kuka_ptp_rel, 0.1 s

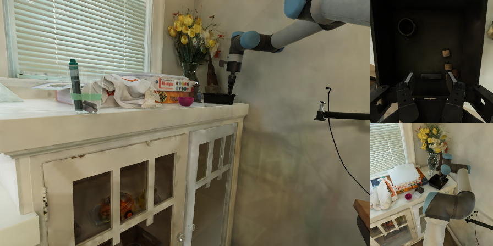R joints -234 -23 29 -97 -87 -67, 636 -633 449, 6 2 -100, 21 -98 -1, 52. Camera 389 492 466, 40 -90 -17, -91 -42 6

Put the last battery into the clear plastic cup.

PTP_REL {A1 0.16, A2 0.17, A3 1.08, A4 -1.30, A5 -0.02, A6 0.60}
GRIP(51.6)
